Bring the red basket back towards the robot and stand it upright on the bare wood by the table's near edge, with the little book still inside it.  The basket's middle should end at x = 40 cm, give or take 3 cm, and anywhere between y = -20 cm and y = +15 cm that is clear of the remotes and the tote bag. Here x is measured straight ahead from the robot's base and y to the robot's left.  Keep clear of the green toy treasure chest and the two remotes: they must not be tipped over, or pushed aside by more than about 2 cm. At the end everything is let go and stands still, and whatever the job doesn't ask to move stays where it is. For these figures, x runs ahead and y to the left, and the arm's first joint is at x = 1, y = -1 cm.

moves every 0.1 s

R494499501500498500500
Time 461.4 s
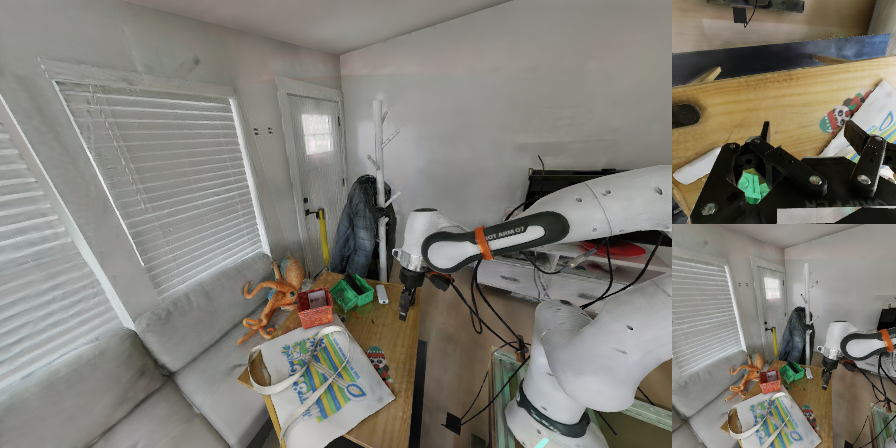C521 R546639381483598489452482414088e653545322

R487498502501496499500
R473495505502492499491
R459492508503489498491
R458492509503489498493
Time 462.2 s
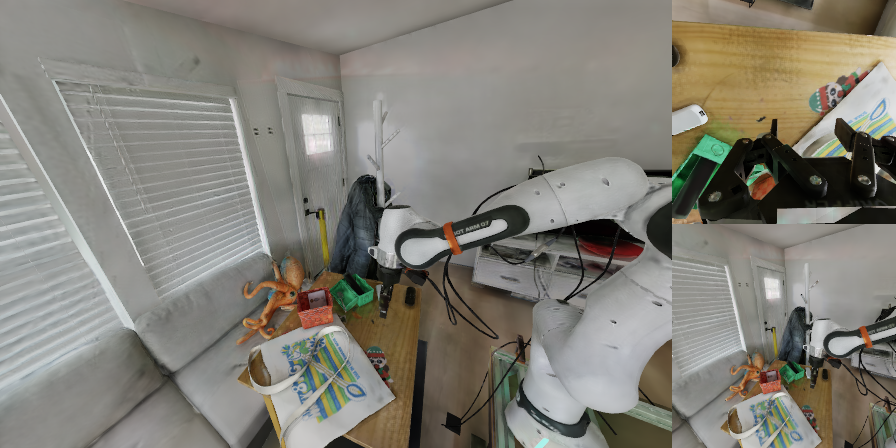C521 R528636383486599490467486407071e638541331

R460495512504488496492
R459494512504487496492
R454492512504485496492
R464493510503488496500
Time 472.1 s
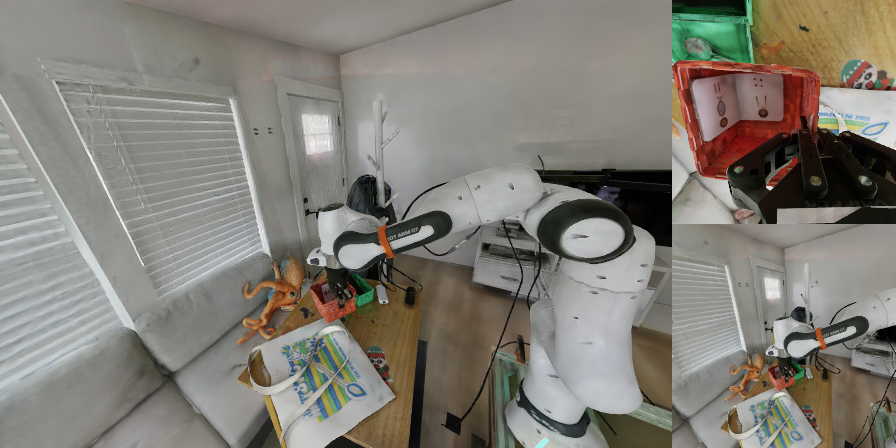C521 R496631387500600501553501415005e607543342

R543503492502486503495
R545503492502486504495
R546503493502485504495
R551503493502483504495
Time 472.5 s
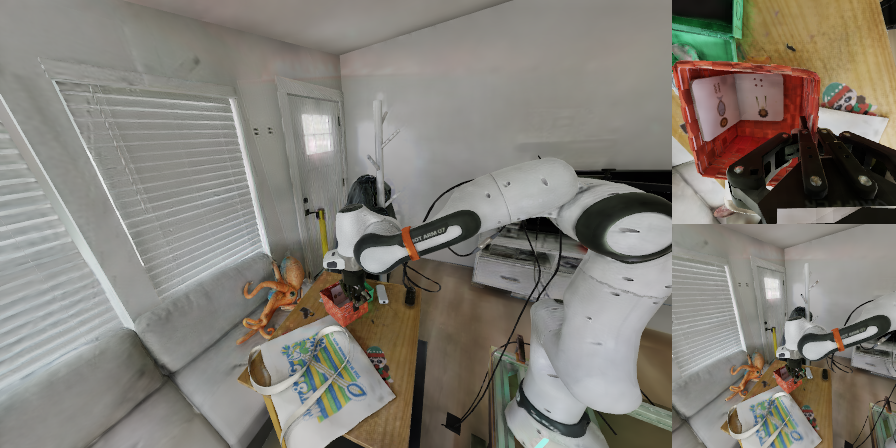C521 R508632384499600502563502422005e618541338

R542503495502486504495
R544502497502485504495
R545503497502484504495
R550504498502483504495
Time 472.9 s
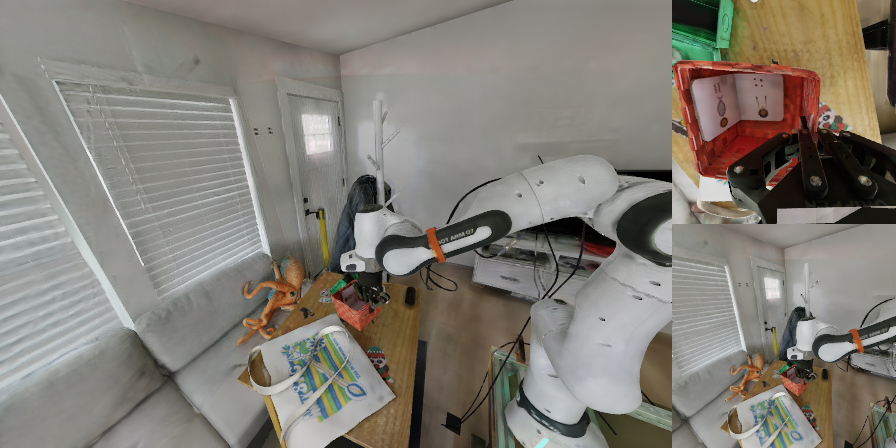C521 R520632381498600502572502430005e630540333

R541503499502486504495
R542503500502485505495
R544503500502484505495
R548504501502482504495
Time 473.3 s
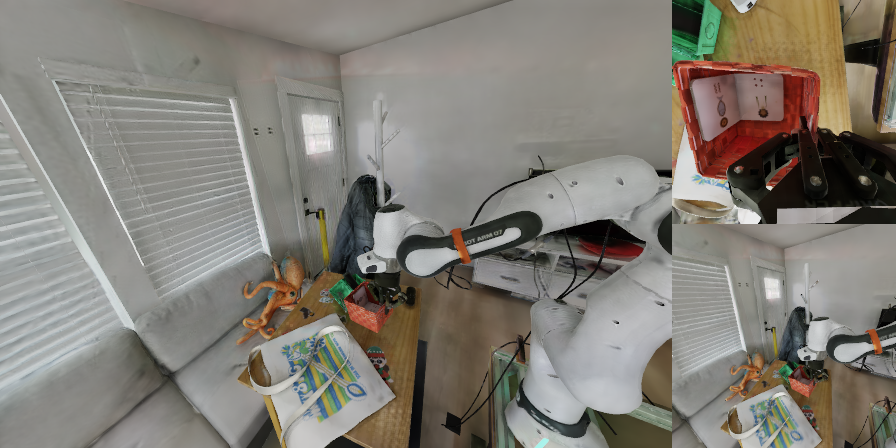C521 R530633380497600501579503438005e640541330

R540503501503485504495
R541505501503485504495
R544508501504484504495
R549511502504482504495
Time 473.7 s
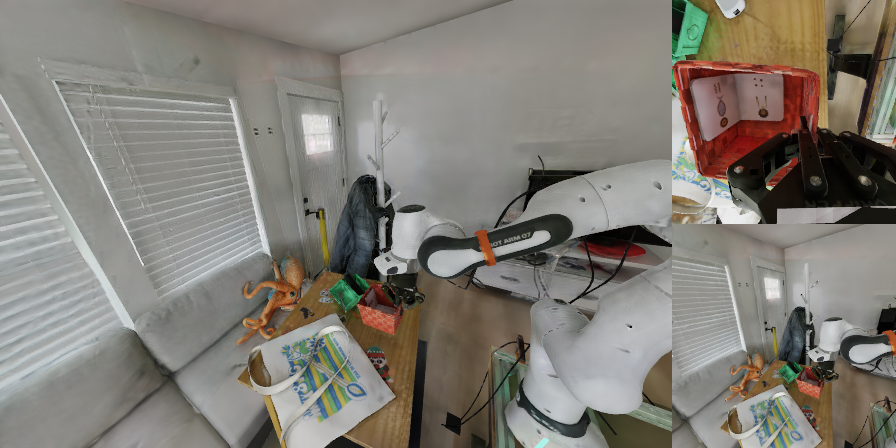C521 R543635379495600501586504450005e652544325

R539509502504485503495
R532518501503488503495
R525524501503491503495
R520529503503492503495
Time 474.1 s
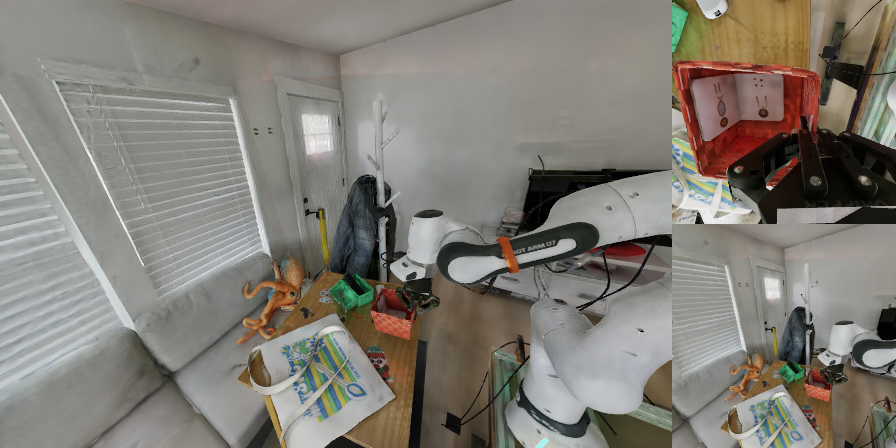C521 R553639378494600501590505457005e661548322

R514524505503493503495
R508521506503494503495
R504518506503495503495
R502517507503496503495
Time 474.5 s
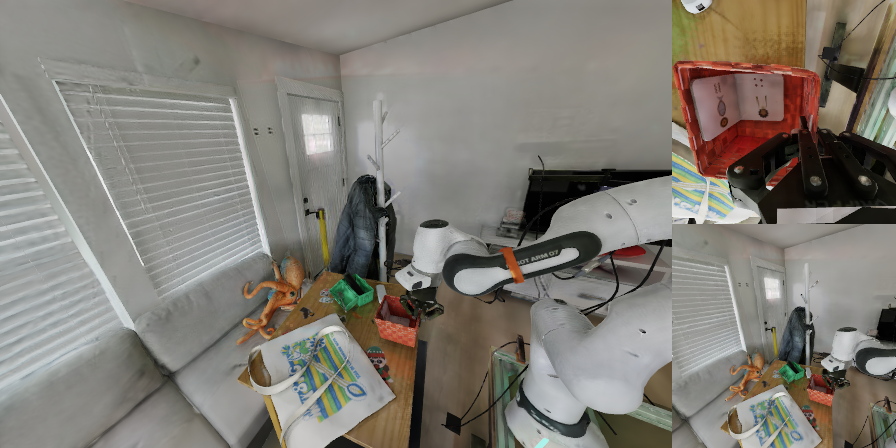C521 R555646377494600501591506459005e663549322

R502516507503496502495
R501514508503496502495
R500513508503496502495
R499511509503496502495
